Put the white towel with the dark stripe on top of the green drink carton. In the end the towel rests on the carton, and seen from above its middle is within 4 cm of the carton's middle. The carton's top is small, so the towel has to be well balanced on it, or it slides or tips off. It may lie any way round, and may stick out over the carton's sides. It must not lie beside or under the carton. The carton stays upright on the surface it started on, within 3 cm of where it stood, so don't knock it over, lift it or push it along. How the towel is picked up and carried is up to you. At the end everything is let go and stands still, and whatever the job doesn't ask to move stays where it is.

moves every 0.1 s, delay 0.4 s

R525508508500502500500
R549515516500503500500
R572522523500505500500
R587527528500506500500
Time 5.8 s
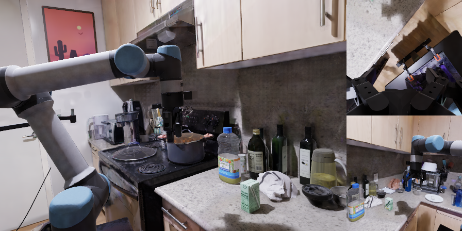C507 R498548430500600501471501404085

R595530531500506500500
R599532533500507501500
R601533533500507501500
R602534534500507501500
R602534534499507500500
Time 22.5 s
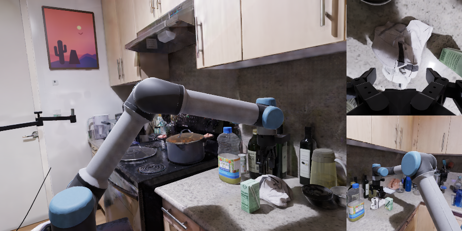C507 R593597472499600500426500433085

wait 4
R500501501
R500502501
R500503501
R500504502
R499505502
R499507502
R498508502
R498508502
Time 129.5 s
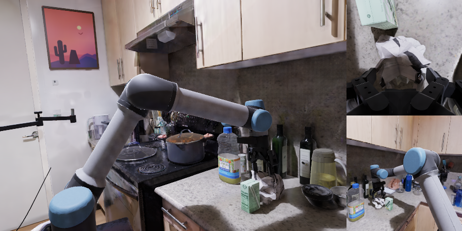C507 R588598468505599487463514592085

R501504498
R501504498
R501504498
R501504498
R501504498
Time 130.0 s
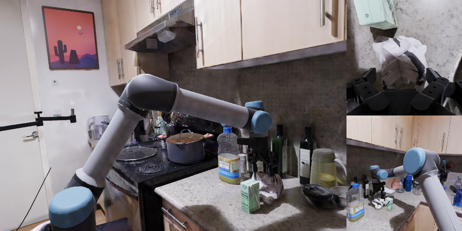C507 R588600468505599487463514592085

R501504498
R501504498
R501504498
R501504498
R501504498
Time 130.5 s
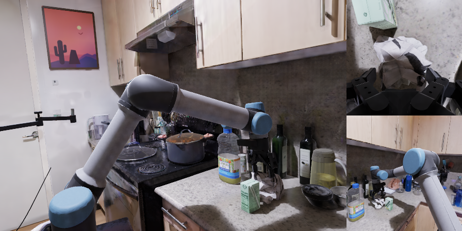C507 R588601468505599487463514592085

R501504498
R500504498
R500504498
R500504498
R501504498
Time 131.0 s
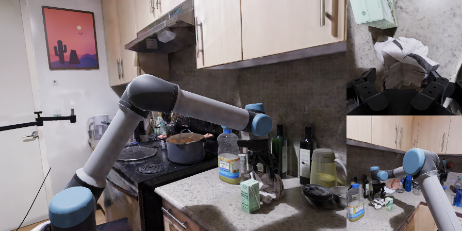C507 R588602468505599487463514592085

R501504497
R501504497
R501505497
R501505498
R501505498
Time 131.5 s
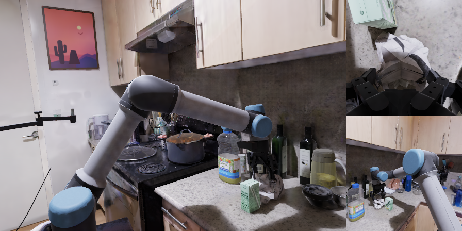C507 R588603468505599487463514592085

R501504498
R501504498
R500504498
R500504498
R500504498
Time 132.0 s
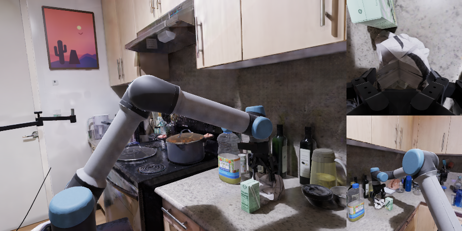C507 R588605468505599487463514592085

R501504498
R501504498
R501504498
R501504497
R501504497
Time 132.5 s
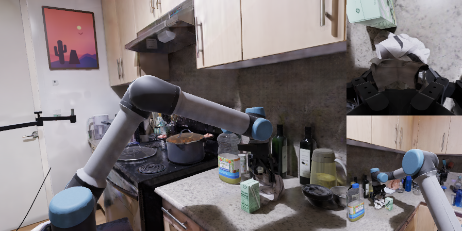C507 R588606467505599487463514592085

R501503498
R501502498
R501501498
hold
hold
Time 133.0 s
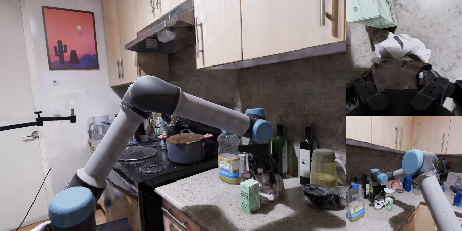C507 R588607467505599487463514592085

hold
hold
hold
hold
hold
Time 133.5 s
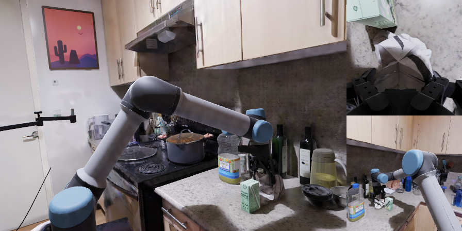C507 R588607467505599487463514592085

hold
hold
hold
hold
hold
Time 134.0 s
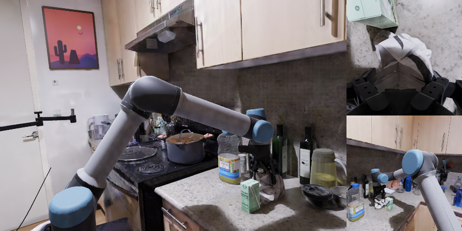C507 R588607467505599487463514592085

hold
hold
hold
hold
hold
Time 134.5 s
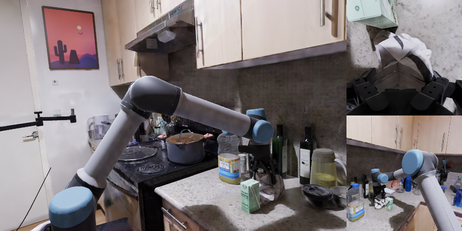C507 R588607467505599487463514592085

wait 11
R500500500500500500483
R500500500500500500483
R500500500500500500483
hold
R500500500500500500495
hold
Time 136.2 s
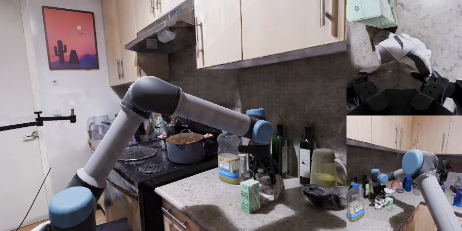C507 R588607467505599487463514592085

hold
hold
hold
hold
hold
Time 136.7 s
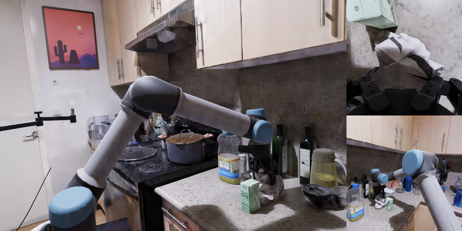C507 R588607467505599487463514592071

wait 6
R500496500
R500492500
R500478500
R501465500
R502453500500499500500
R502446500500498500500
R502442500500496499500
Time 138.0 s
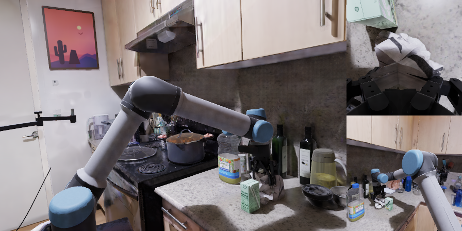C507 R588607467505599487463514592071

R502440500500495499500
R501439500500494499500
R500439499500493499500
R498439497500493499500
R495439496500493499500
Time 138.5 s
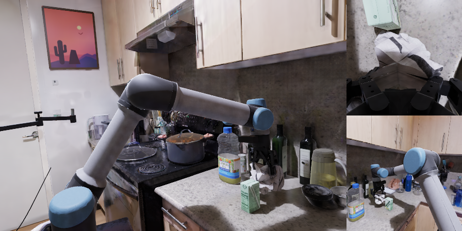C507 R588595467504599487462513591071

R496452496500494499500
R497466496500496499500
R498478497
R500486498
R500491498
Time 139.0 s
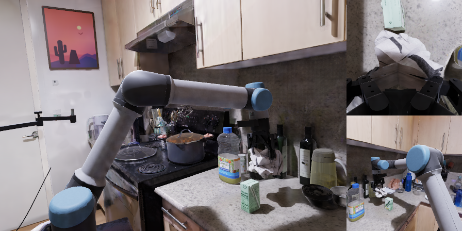C507 R588579466505599487456514589071

R501493498
R501494498
R501496499
R501498499
hold
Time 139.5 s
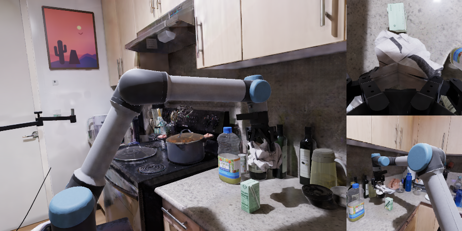C507 R587573466506599488453514587071

hold
hold
hold
hold
hold
